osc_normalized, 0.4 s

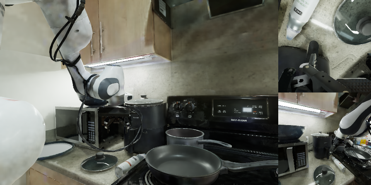R 577 190 116, 28 20 -94, -49 87 4, 87. Camera -26 -313 318, 85 52 0, 52 -85 -3

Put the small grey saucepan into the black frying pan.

[0.062, -0.247, 0.113, 0.020, 0.023, -0.087, -0.99]
